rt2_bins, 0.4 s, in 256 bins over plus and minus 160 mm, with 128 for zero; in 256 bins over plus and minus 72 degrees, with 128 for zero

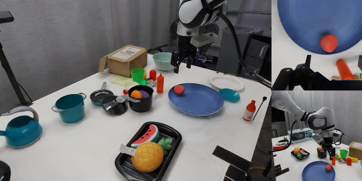R 647 -130 141, 0 1 -100, 20 98 1, 84. Camera 315 577 500, 57 -63 -53, -75 -66 -2

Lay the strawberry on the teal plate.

0 131 128 97 128 127 135 70
